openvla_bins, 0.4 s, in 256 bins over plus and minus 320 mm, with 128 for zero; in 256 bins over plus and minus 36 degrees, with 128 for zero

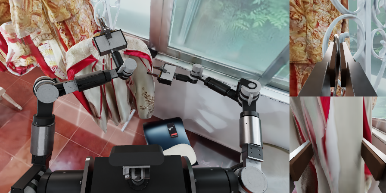R 37 -181 1185, -95 -26 17, 32 -79 53, 54. L -217 -372 867, -41 -91 12, 89 -37 26, 4. Camera 1558, 1 -56 -83

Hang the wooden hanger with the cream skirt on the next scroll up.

129 128 127 128 128 128 167 129 129 127 128 128 128 0
